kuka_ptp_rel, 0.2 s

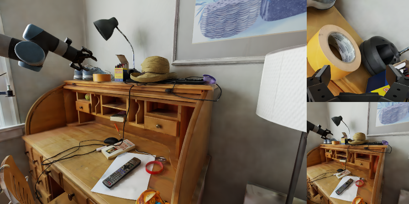R joints -197 -98 113 -172 -77 -57, 607 8 526, 92 -5 -39, 27 -64 72, 75. Camera 124 -753 444, 83 52 -18, 53 -85 1

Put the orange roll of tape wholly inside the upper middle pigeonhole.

PTP_REL {A1 0.03, A2 2.53, A3 3.08, A4 -9.72, A5 0.59, A6 -5.78}
GRIP(75.4)
